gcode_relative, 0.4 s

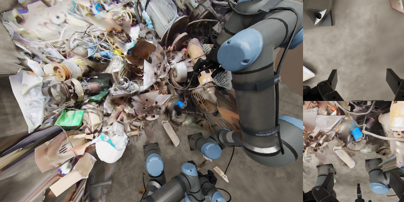R 490 -115 437, -45 6 -89, -14 -99 0, 88. L -132 -59 120, 0 0 -100, -100 4 0, 79. Camera 385 222 913, 7 -10 -99, -18 -98 9

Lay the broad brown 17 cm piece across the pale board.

T2 G91 G1 X-52.2 Y-131.7 Z12.7 A0.0 B0.1 C-19.8 S78.2
